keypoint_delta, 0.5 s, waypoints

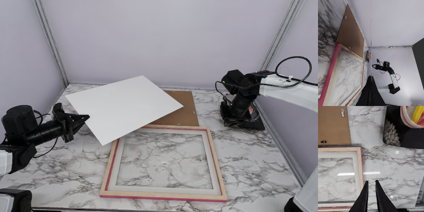R 305 514 501, 2 98 21, 100 -1 -3, 16. L -240 453 451, 72 13 68, 14 -99 4, 2. Camera 640, 3 65 76, 100 -4 0

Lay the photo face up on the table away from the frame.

R463527546492475565503476567 L482497499432502551436493549
